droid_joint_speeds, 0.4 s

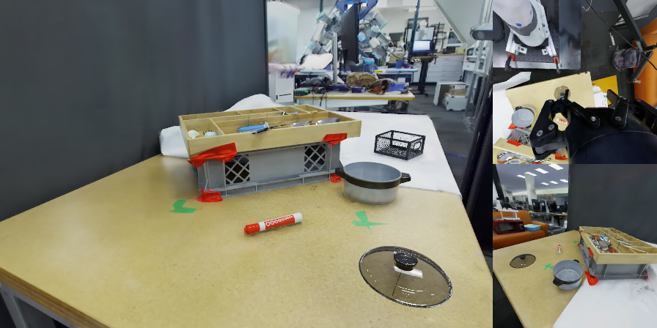R joints 14 -38 11 -147 23 103 13, 261 210 374, -20 20 -96, -1 98 21, 88. Camera 322 575 315, 61 -71 -35, -77 -64 -4

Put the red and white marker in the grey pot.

[-0.02, 0.42, -0.02, 0.14, -0.14, 0.23, -0.31, 0.06]
